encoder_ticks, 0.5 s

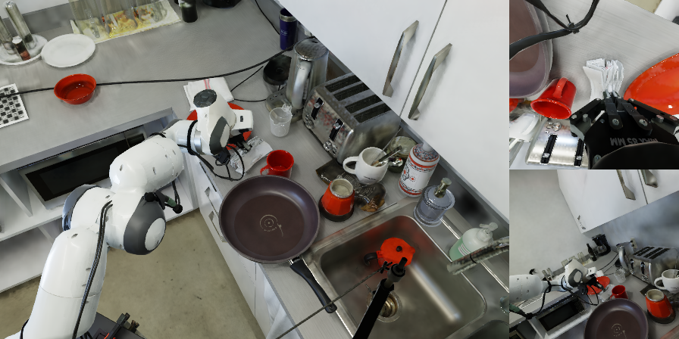R joints 6 49 -6 -71 -10 140 30, 841 -4 56, 35 -18 -92, 35 93 -5, 8. Camera 34 -424 1111, 55 26 -79, 43 -90 0
2117,2605,1978,1237,1929,3646,2387,8

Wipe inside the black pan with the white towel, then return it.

2126,2532,1977,1185,1922,3624,2388,55
